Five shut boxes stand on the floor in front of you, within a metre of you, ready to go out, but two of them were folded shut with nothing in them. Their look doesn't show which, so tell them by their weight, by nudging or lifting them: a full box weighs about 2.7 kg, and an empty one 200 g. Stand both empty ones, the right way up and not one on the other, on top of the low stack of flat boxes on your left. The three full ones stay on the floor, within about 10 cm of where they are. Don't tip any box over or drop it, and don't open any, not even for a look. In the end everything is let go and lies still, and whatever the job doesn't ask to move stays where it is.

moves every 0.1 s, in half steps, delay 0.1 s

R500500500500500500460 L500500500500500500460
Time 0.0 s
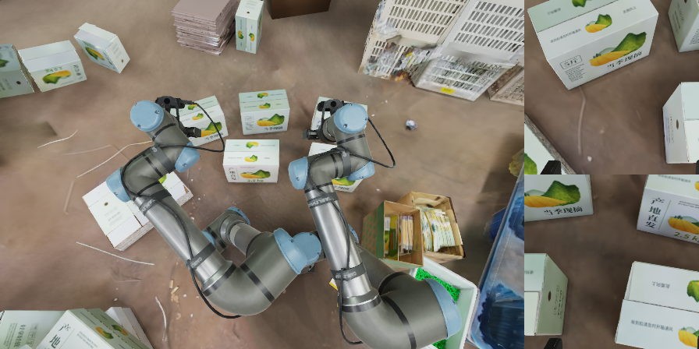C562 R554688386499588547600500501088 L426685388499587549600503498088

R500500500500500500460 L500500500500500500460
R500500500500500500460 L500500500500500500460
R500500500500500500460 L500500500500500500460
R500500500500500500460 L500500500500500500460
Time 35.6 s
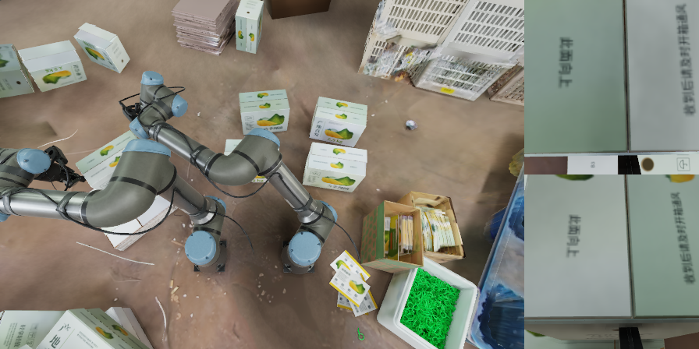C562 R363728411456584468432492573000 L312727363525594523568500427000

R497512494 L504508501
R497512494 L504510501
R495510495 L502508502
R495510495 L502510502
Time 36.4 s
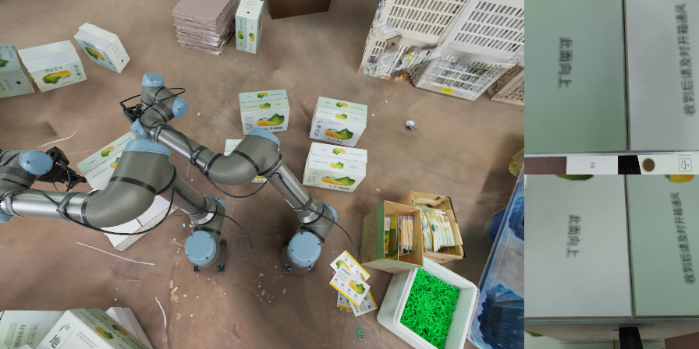C562 R363729411456584469432492573000 L312729363525594523568500427000

R500500500500500500500 L500500500500500500500
L500500500
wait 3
R510490508 L490490490
R520480519 L480480481
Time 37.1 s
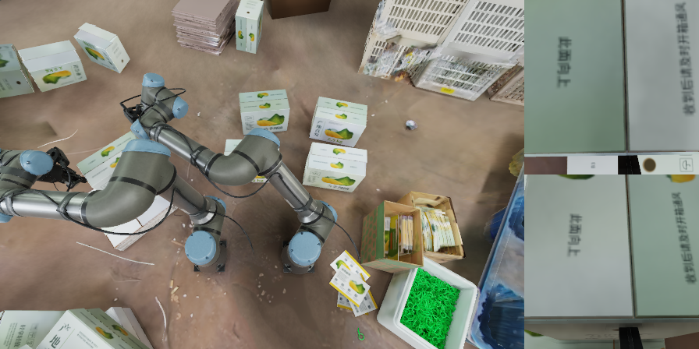C562 R363730411456584468432492573000 L312729363525594523568500426000

R522456520 L478438480
R515438515 L485406487
R510428510 L490380490
R508430511 L490378490
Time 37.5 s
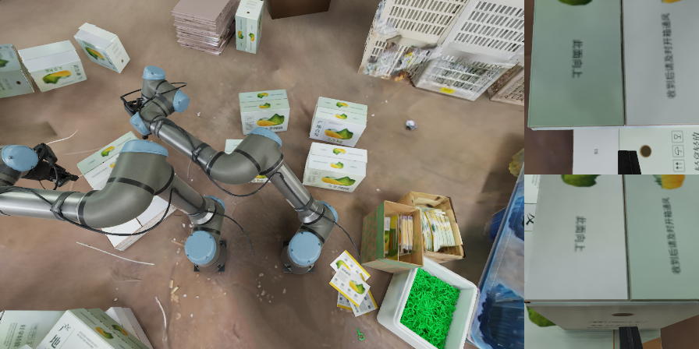C562 R366719414456584469432491573000 L308714360525594523568500426000

R505462507 L494424491
R501488504 L497470494
R501506504 L500504498
R501506504
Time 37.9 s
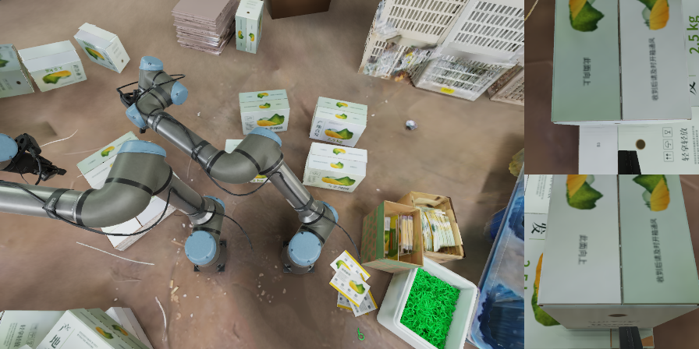C562 R367714414456584469432491573000 L308704359525594523568500426000

R501506504
R500506502
R500504502
hold
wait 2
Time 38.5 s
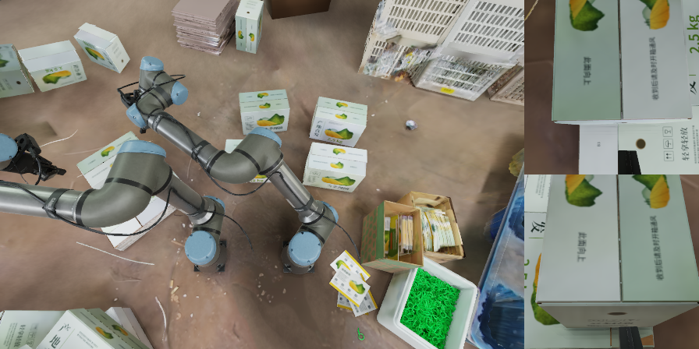C562 R367715415456584469432492573000 L308704359525594523568500426000

hold
R510500510
R540502537502504498500
R586502579504510497500
R639502618505516495500
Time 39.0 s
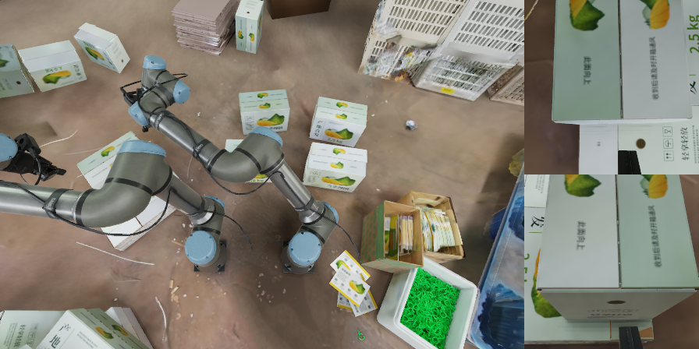C562 R373716421456585470433492574000 L308704359525594523568500427000

R691500647505522495500
R741502662507526493500
R671500606503518495500
R699500603505518495500
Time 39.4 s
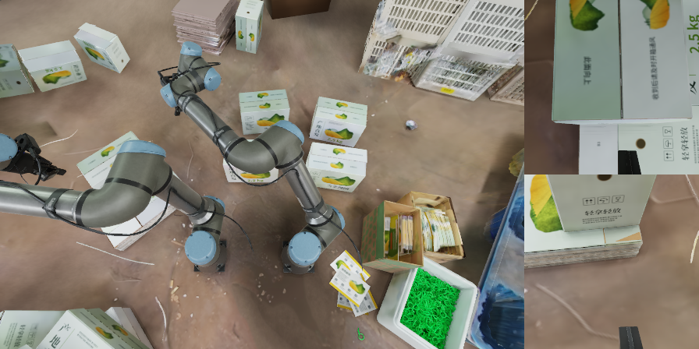C562 R410716447456587479444492583000 L308704359525594523568500427000

R754504606504524491500
R727504593505522493500
R746502573502522491500
R796508558502524491500
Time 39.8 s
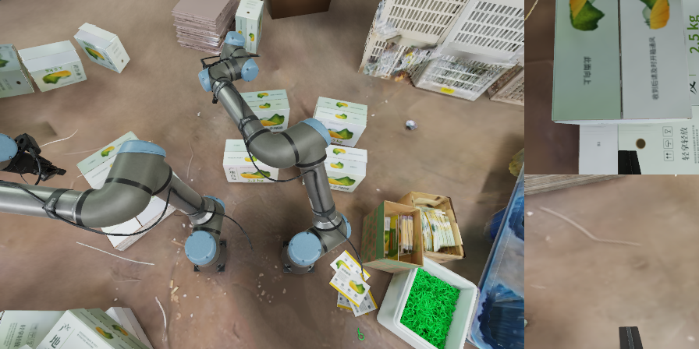C562 R445718462457589486454492588000 L308704359525594523568500427000

R767508547500522492500
R772508515500524492500
R807512488500528490500
R777510488500524490500
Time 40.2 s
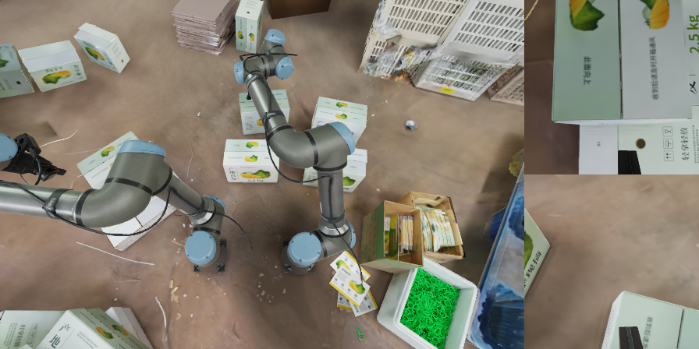C562 R503721469461592493470495595000 L308704359525594523568500427000

R762508456500524492500
R786516421496526491500
R754514425497524493500
R730512401497522493500
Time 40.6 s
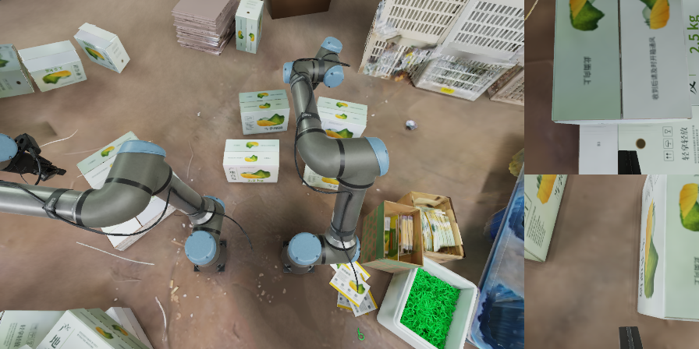C562 R554723457466594497485497599000 L308704359525594523568500427000

R735518368495524493500
R708514383497522494500
R677514373495520495500
R671518349495520495500
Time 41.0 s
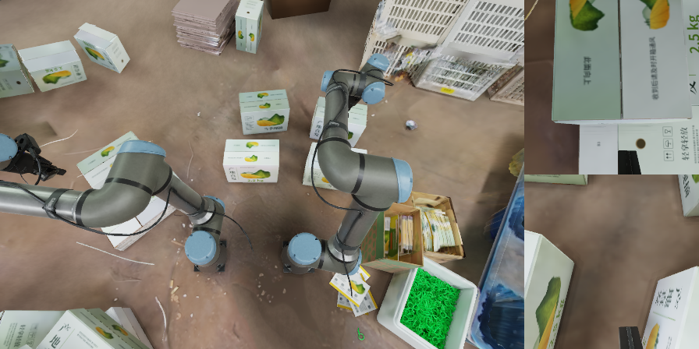C562 R586726439468595499497500600000 L308704359525594523568500427000

R651516363495518495500
R619512367495516497500
R608514361495518497500
R629520321493522497500
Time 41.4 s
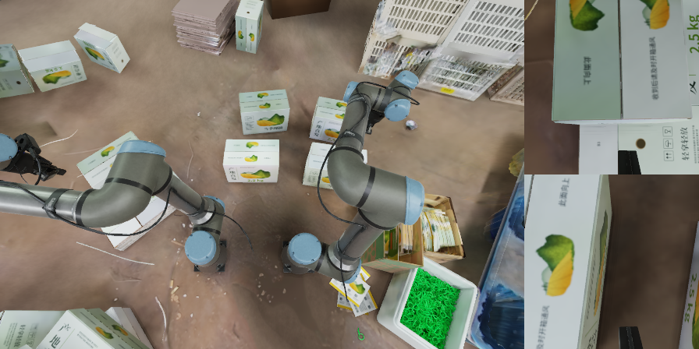C562 R615729411470595499510504599000 L308704359525594523568500427000

R592516350496516499500
R560512389496512499500
R533506429498506500500
R512502469
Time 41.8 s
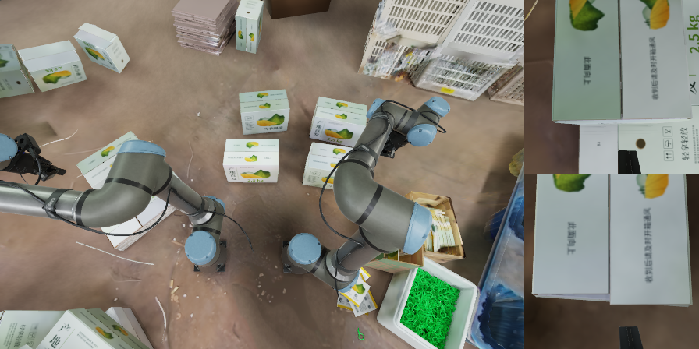C562 R628732389471596499518507598000 L308704359525594523568500427000

R502500489
hold
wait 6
R498524502
R489578504
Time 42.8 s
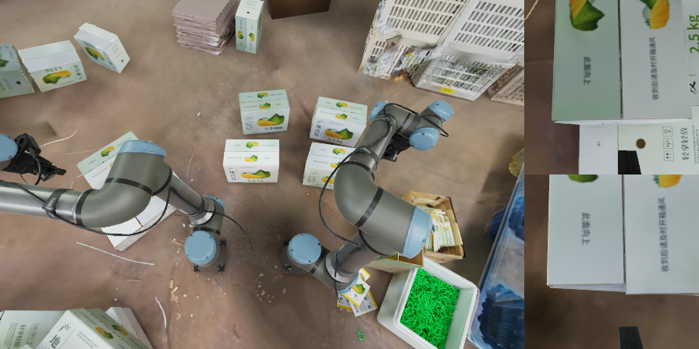C562 R628733388471596499518506598000 L308704359525594523568500427000

R480626502
R477620498
R487566498
R496520501
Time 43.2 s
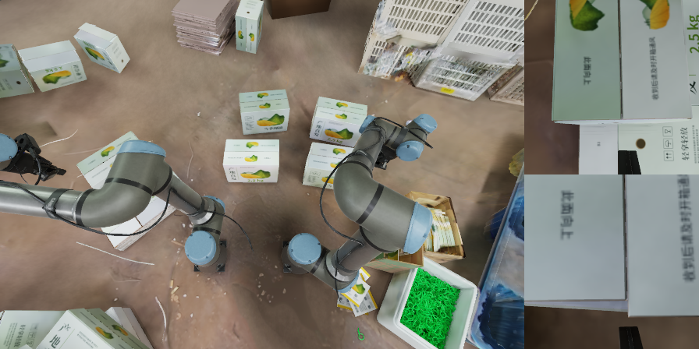C562 R625751388471596499518506598000 L308704359525594523568500427000

hold
hold
hold
hold
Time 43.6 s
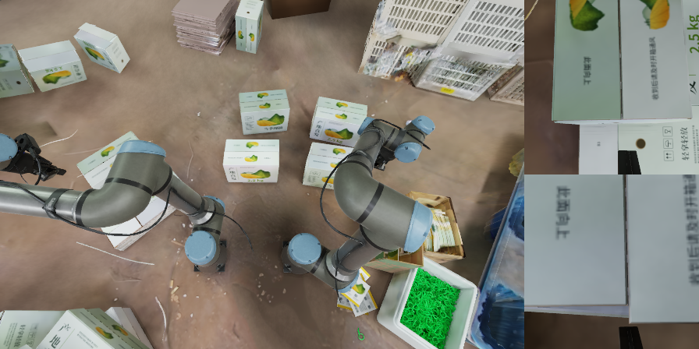C562 R625751388471596499518506598000 L308704359525594523568500427000

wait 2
R496498501
R492496501
R490496502
R490496500
R491496498
R491496498
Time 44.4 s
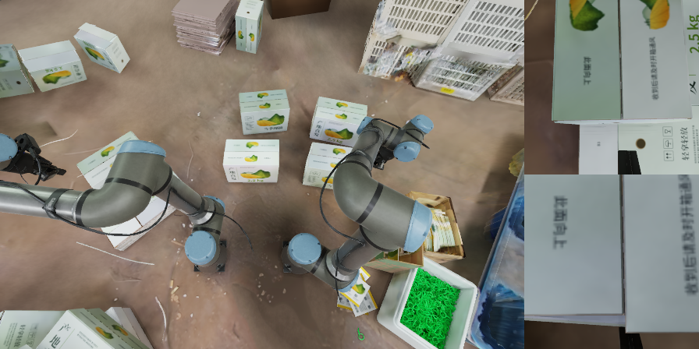C562 R624751389471596499518506598000 L308704359525594523568500427000

R491496498
R492498500
R494498499
R493498497
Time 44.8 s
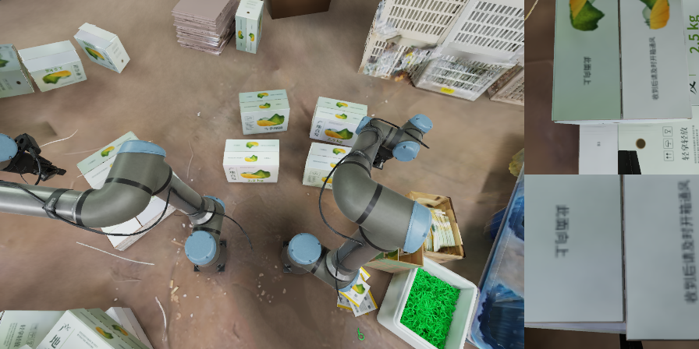C562 R623750389471596499518506598000 L308704359525594523568500427000

R491498498
R491498498
R492498500
R493498497
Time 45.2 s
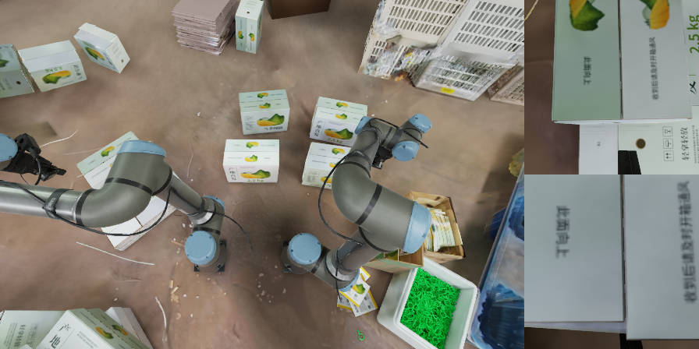C562 R622750389471596499518506598000 L308704359525594523568500427000

R493498497
R493498497
R492498500
R493498497
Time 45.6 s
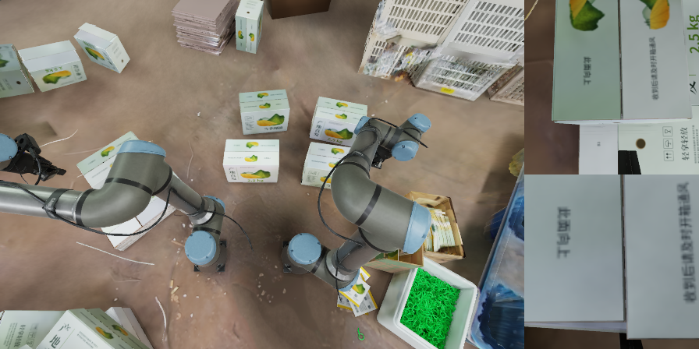C562 R621749389471596499518506598000 L308704359525594523568500427000

R495500497
R497500496
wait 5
L503502507
L513504528500504500500
L530508563500506500500
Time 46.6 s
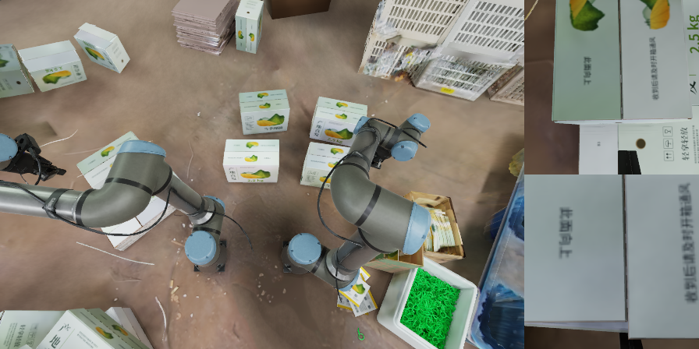C562 R620749389471596499518506598000 L308705360525594523568500426000

L551510598498512498500
L575512628498514498500
L598516650496518499500
L624520670498520498500
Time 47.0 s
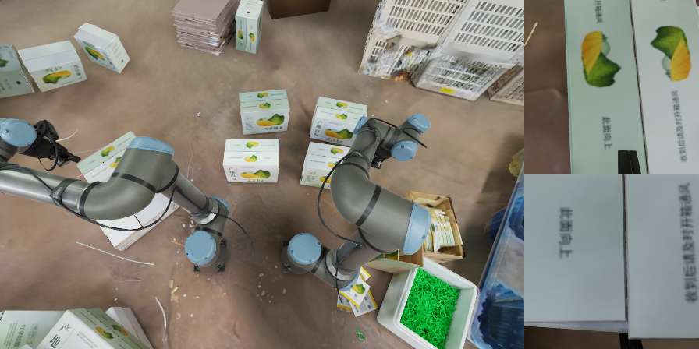C562 R620749389471596499518506598000 L320707381527594519561499421000

L653522681496522499500
L684524685496524499500
L714526683496526499500
L742526672496528499500
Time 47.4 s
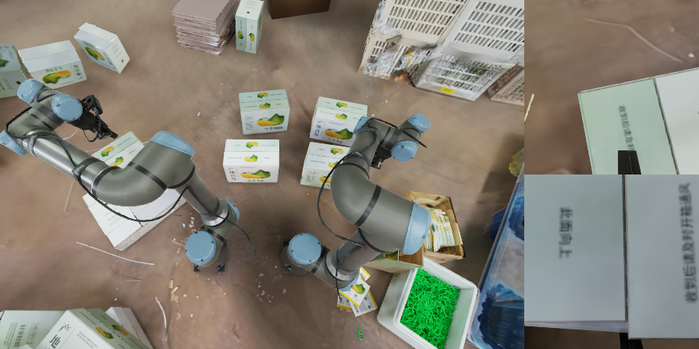C562 R620749389471596499518506598000 L351712415531594512549496413000

L770528656496530499500
L680516592496520499500
L696518577496520499500
L731520570496522499500
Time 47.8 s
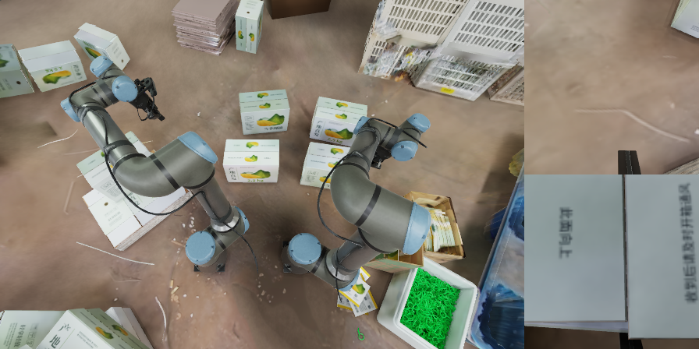C562 R620749389471596499518506598000 L388715435533594506536493407000

L709522560496520501500
L711518537496520501500
L742522519496522501500
L716518514498520500500
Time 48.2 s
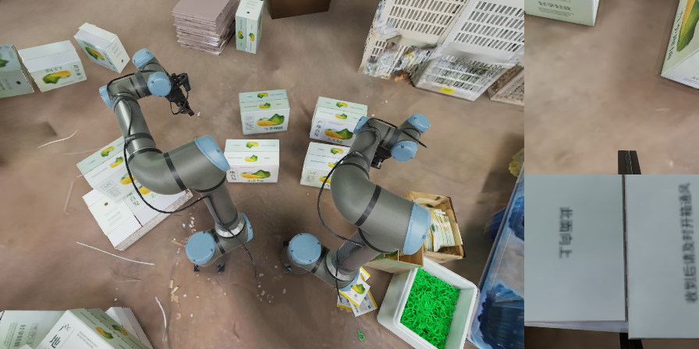C562 R620749389471596499518506598000 L433720445533594498522490403000

L710518492498520500500
L731518472496522501500
L707518473496520501500
L693518455496518501500
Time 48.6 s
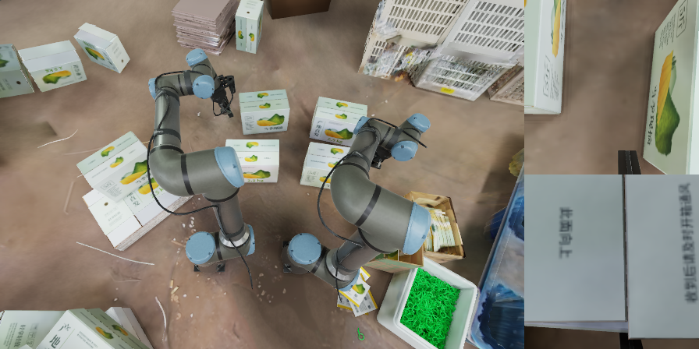C562 R620749389471596499518506598000 L474724442532594491509488401000

L706520436496520501500
L770524400496526501500
L739522387496524501500
L707522381496522503500
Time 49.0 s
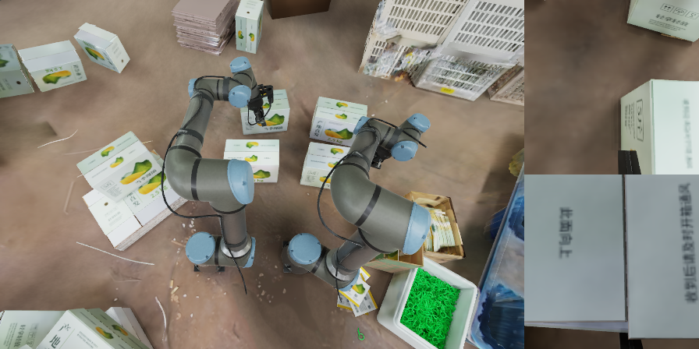C562 R620749389471596499518506598000 L513728428530594485496486401000

L677518383496520503500
L645516393498516502500
L613514407498514500500
L580508428498510500500
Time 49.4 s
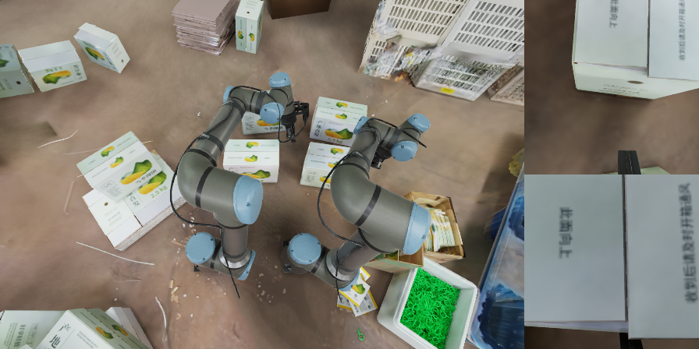C562 R620749389471596499518506598000 L541731408527594480485484402000

L546504455498506500500
L521500480
L505500495
hold
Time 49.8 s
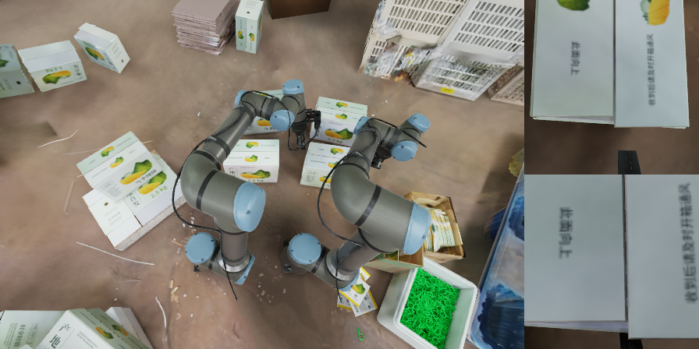C562 R620749389471596499518506598000 L547731403526594479483483403000

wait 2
L506536501
L511606502500502500500
L512636500
L508590499
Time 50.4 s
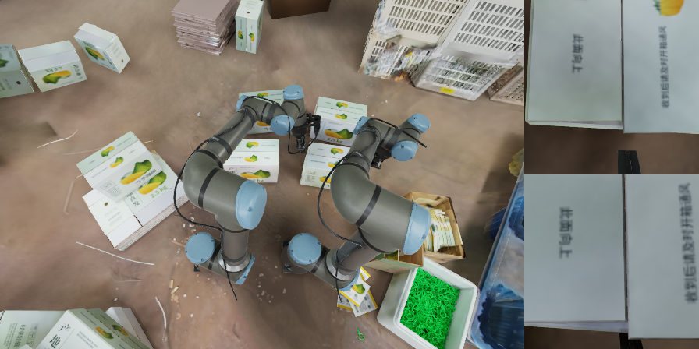C562 R620749389471596499518506598000 L548746403526594479482483403000

L504528499
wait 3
L502500498
L504500497
L506500499
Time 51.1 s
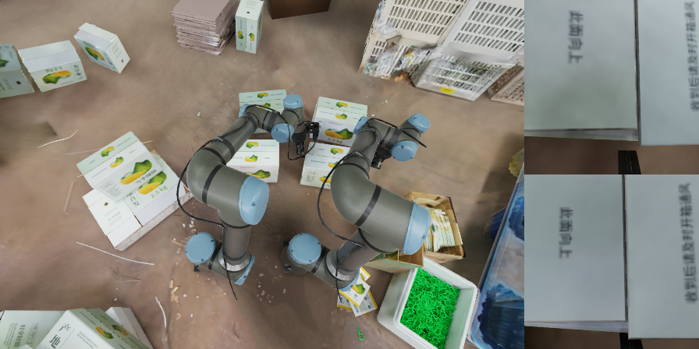C562 R620749389471596499518506598000 L549749403526594479482483403000

L506500499
L506500499
L506500499
L506500499
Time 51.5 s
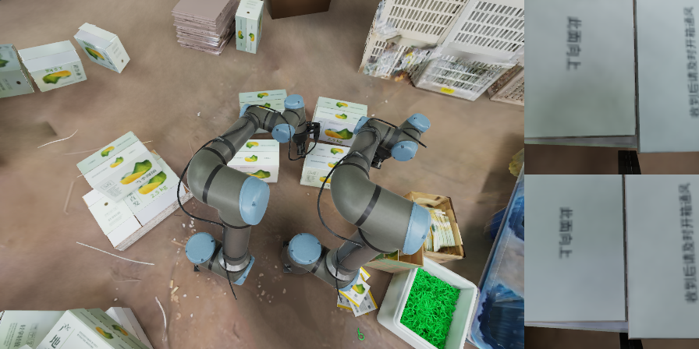C562 R620749389471596499518506598000 L550749402526594479482483403000

L506498501
L506498501
L506500501
L506500499
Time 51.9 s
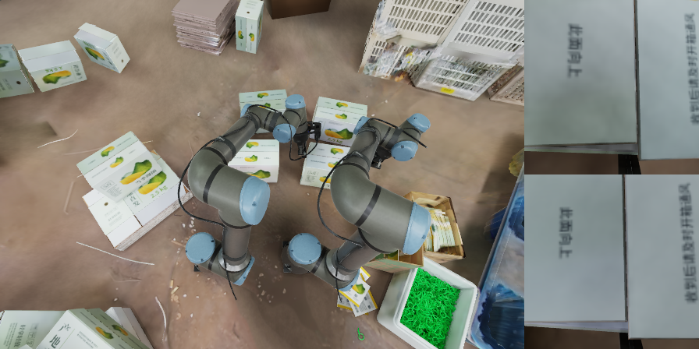C562 R620749389471596499518506598000 L551749402526594479482483403000

L506500499
L506500499
L506500499
L504500497
L504500497
L504500497
L504500497
L504500497
L504500497
L504500497
R498496500 L506496497
R496494501 L506494497
R492486501 L501486496
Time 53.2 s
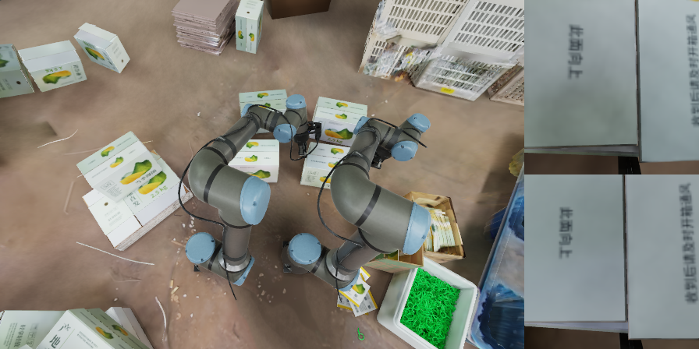C562 R620749389471596499518507598000 L551749402525594479482483403000

R489480504 L497480496
R477454506500496500500 L484452493502496498500
R469432508500494500500 L474430491502494498500
R461412509500492500500 L465410486502492498500
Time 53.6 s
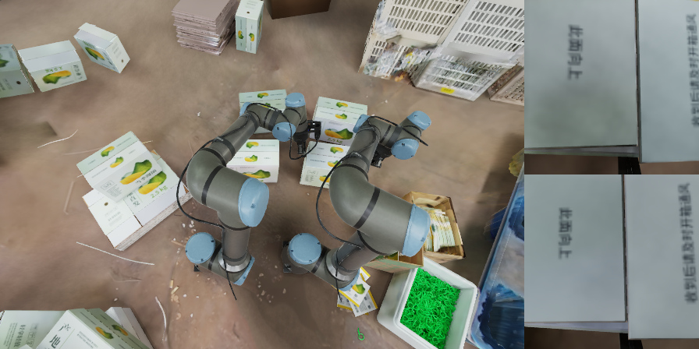C562 R617742389471596498516507598000 L548743401526594480484483403000

R459410510500492500500 L464406484500492498500
R457406510500492500500 L462404485500492498500
R457406510500492500500 L463404487500492498500
R453408509500490500500 L459406486502492500500
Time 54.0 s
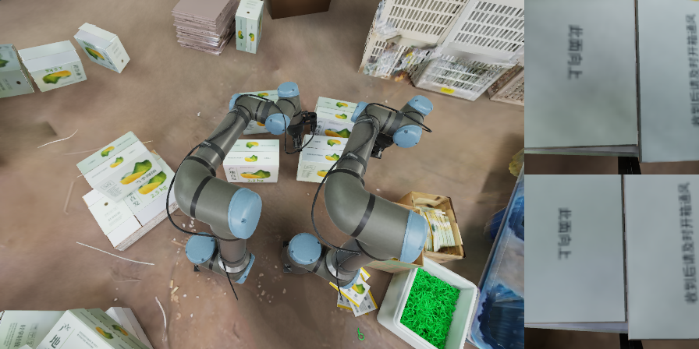C562 R611726390472596497512507599000 L540727399527594480489483402000

R451410509502490500500 L457406486502492500500
R447412508502490500500 L452410485502490500500
R443412509502492500500 L451412487500490498500
R437418510500492500500 L442416487500490498500
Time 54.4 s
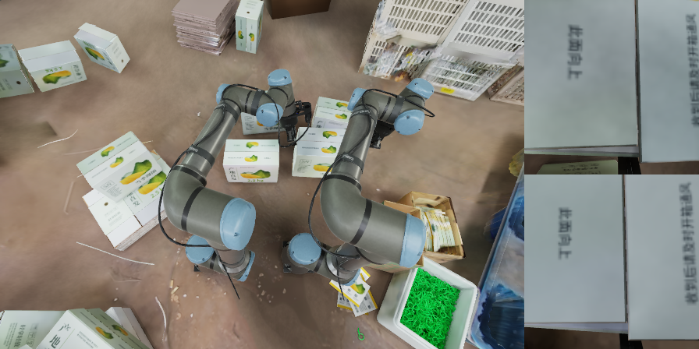C562 R602710392473596495506506600000 L531711396527595482495483402000

R431420511500492500500 L438420485500492498500
R430434509500492500500 L438432485502494498500
R430442507500492500500 L439442487502494498500
R454468505 L462466493
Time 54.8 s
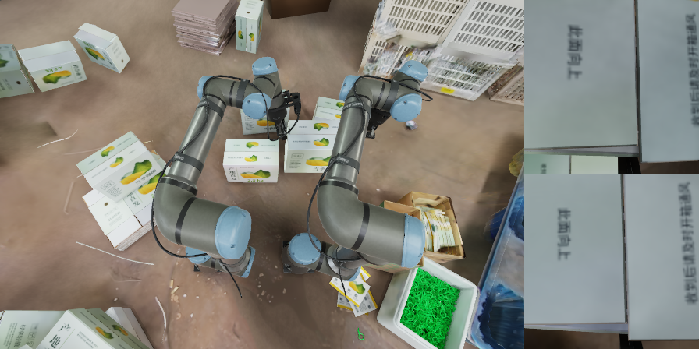C562 R590698393474596494501507600000 L519698394528594484499483401000

R478482504 L485484497
R496498503 L504496499
R496498503 L504498499
R496498501 L504498499
R496498501 L504498499
R496498501 L504496499
R496498501 L504496499
R486494503 L493492497
R474490503 L483490497500498498500
R464486505500498502500 L473486495
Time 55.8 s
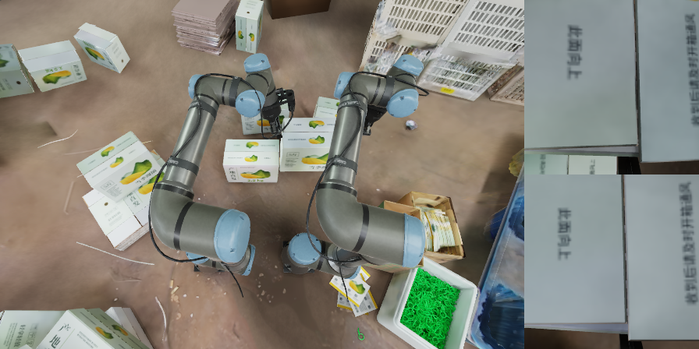C562 R586696393474596493500507600000 L516696393529594484500483401000

R464486503500496502500 L473486495500496498500
R466486502 L473486495
R466484504502496500500 L473486495502496500500
R464484505 L473486495
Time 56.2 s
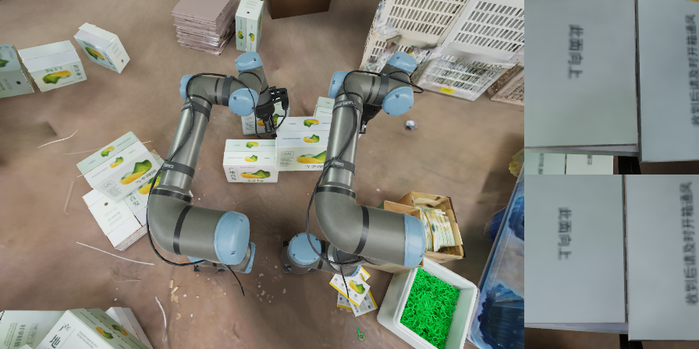C562 R581694394474596493498507600000 L510694393529594484502483401000

R464486505 L472486493
R476490503 L483490495
R474494501498498502500 L481492496500498498500
R470496502 L477494496
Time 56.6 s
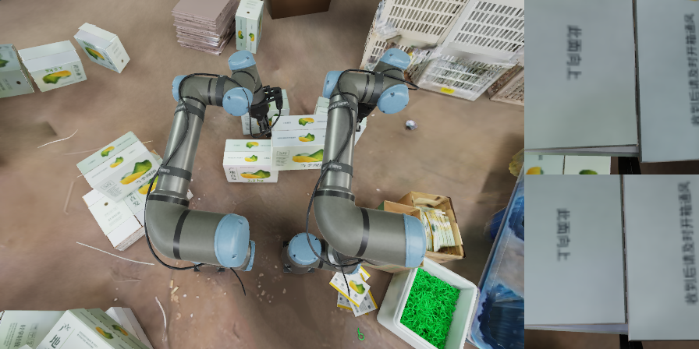C562 R577692394475596493497507600000 L506692392529594485503484401000

R462494503500496502500 L469494496500496498500
R464492503 L471494495
R464494503 L471494495
R462496503500498500500 L471494495500498498500
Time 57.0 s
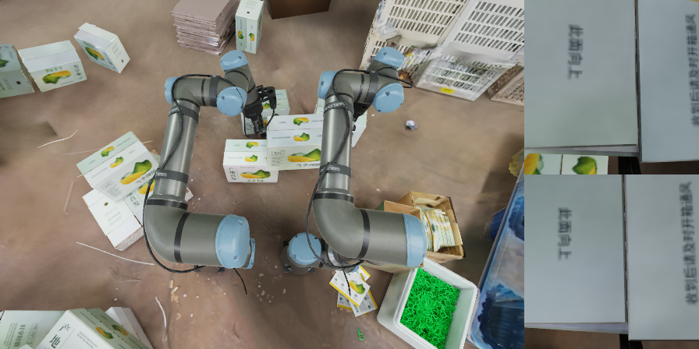C562 R571691395475596493495506600000 L500691391530594485505483402000

R462496503 L469494496
R462496501500496500500 L469494496502496498500
R476498501 L481494497
R474500501 L481496496
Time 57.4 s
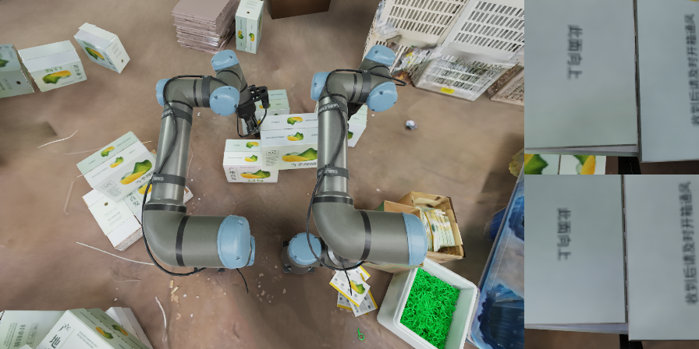C562 R565690395475597493493506600000 L494691390531594486507483402000

R472500501 L479498498
R462500503498498502500 L471498495500498500500
R464498503 L471498495
R462500503498496502500 L471498495500496500500
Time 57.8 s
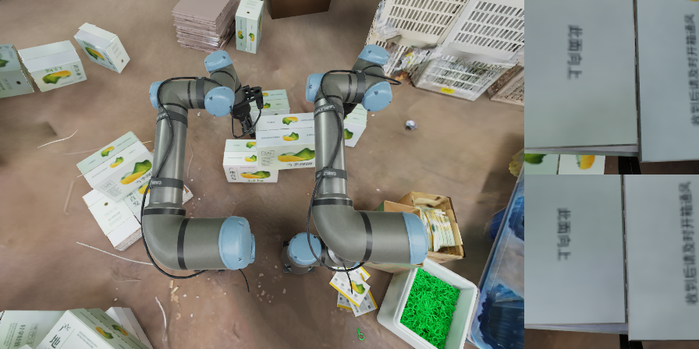C562 R560690395475597492493506600000 L490690390531594487508483402000

R462500503 L469498496
R462500501 L469498496
R462498501500498502500 L471496495500498498500
R474498501 L481498496
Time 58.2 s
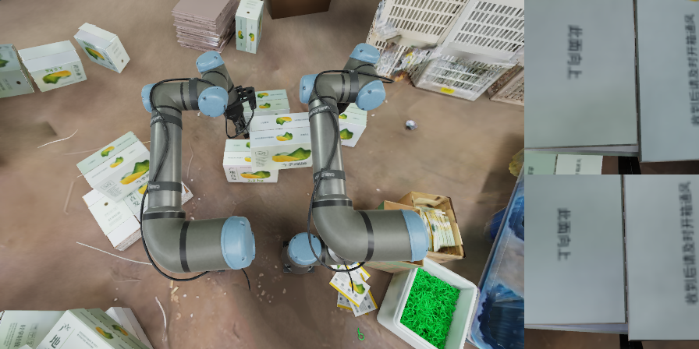C562 R554690396475596491491507599000 L484690389531594487509483402000

R474500501 L481498496
R472500501500498500500 L479500496
R462500501 L469498496502498498500
R462500503 L471500495
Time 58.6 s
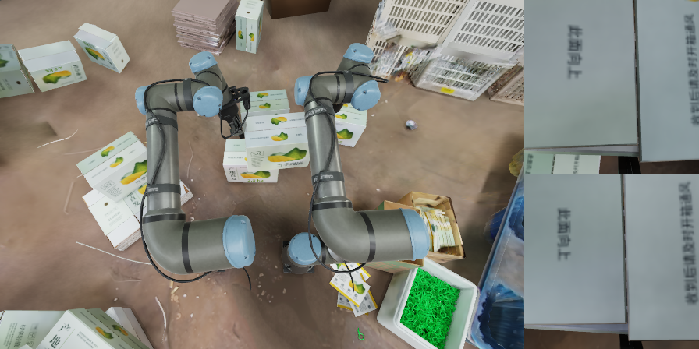C562 R549690396476597491490506599000 L479690389531594487510483402000

R464502503500498502500 L471498495502496498500
R464500503 L471500495
R462500501498496502500 L469498496
R462500501 L471498495500498498500
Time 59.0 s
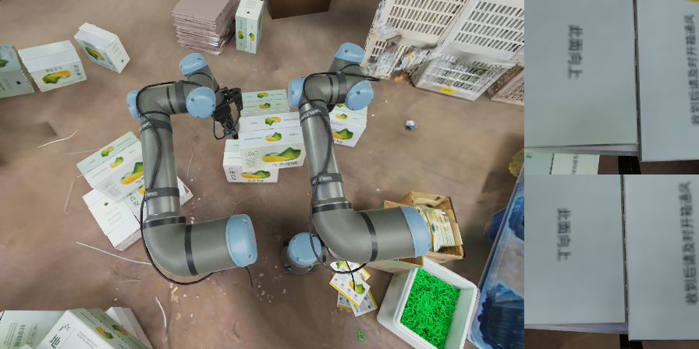C562 R544690397475597491489506599000 L473690388532594488511484402000

R474500501 L481498497
R474500503 L481498497
R470500502500498502500 L479500496500498498500
R462500503 L471500495
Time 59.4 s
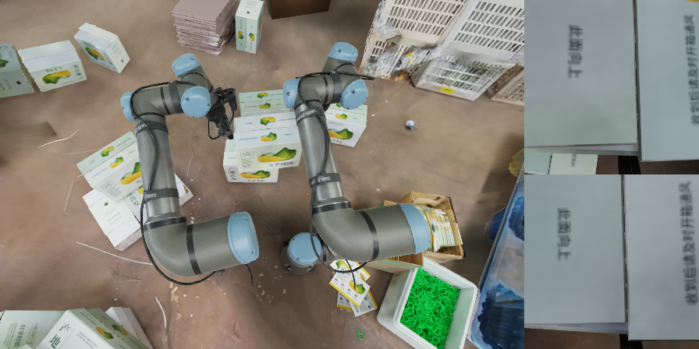C562 R539690397475596491488507599000 L469690388533594488512483402000

R462500501500496502500 L470500493500496498500
R462500503 L471500495
R462502501 L470500493
R462502501498498500500 L471500495502498500500
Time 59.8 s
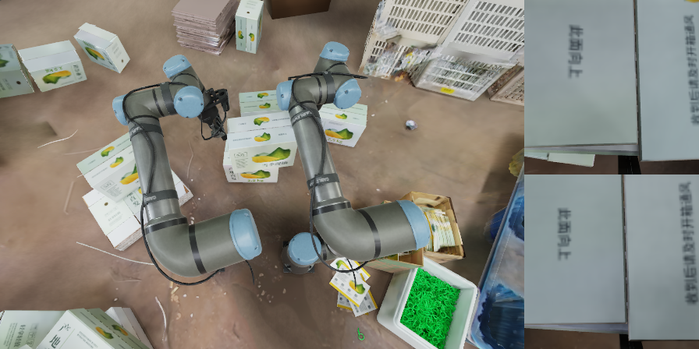C562 R533690397475596491486506599000 L463690387533594488514483402000

R462502501498496500500 L471500495
R474500501 L481500497502496498500
R474498503 L481498497
R470498504500498502500 L479498496
